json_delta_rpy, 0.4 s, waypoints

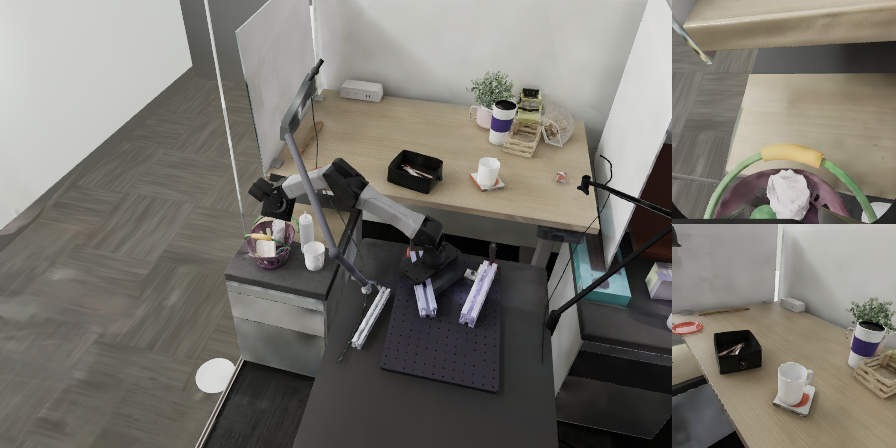R 581 171 139, 58 -46 -67, -73 -65 -19, 59. Camera -665 928 1354, 58 -48 -66, -65 -76 -1

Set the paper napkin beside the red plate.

{"arm": {"position": {"x": 14.5, "y": -4.0, "z": -69.8}, "rotation": {"roll": 1.2, "pitch": -0.2, "yaw": -0.1}, "grip": 0.81}}
